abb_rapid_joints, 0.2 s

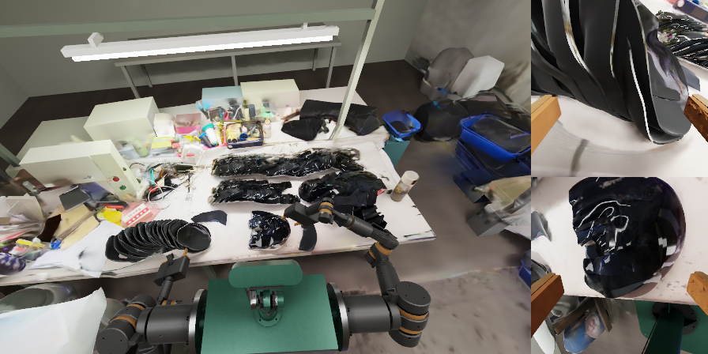R joints 152 -75 29 98 62 -80 -95, 472 -126 157, 20 50 -84, -19 -82 -53, 72. L joints -43 -100 106 -144 23 29 -24, 358 430 90, 94 1 -35, 13 -94 33, 72. Camera -128 -4 1213, 65 -1 -76, -4 -100 -2
T_ROB_R: MoveAbsJ [151.6,-75.2,28.6,98.2,62.0,-79.8,-94.7], vmax, fine, tool0;
T_ROB_R: g_MoveTo 71.9;
T_ROB_L: MoveAbsJ [-42.8,-99.9,106.4,-144.4,22.7,29.4,-24.2], vmax, fine, tool0;
T_ROB_L: g_MoveTo 71.8;

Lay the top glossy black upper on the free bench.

T_ROB_R: MoveAbsJ [151.7,-75.1,28.5,97.9,62.0,-79.8,-94.9], vmax, fine, tool0;
T_ROB_R: g_MoveTo 71.1;
